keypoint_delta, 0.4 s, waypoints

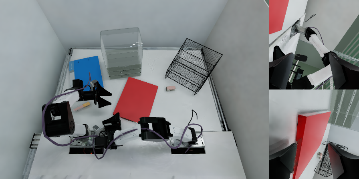R -107 914 293, -14 40 90, -6 -91 40, 62. L -149 795 375, 95 22 20, 14 -93 34, 71. Camera 965, 0 88 48, 100 0 0

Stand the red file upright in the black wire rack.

R498510510498499502499489502 L500500500499504498501496502
